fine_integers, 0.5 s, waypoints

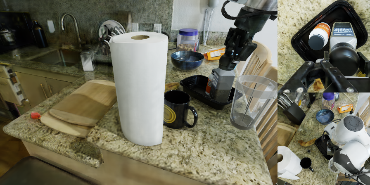R 501 15 168, 19 0 -98, -73 67 -14, 52. Camera 270 566 373, 68 -51 -53, -60 -80 -2
50112,1487,16801,-12077,27011,-1124,5216

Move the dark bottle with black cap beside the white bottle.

49875,1473,15711,-12045,26875,-1108,1214
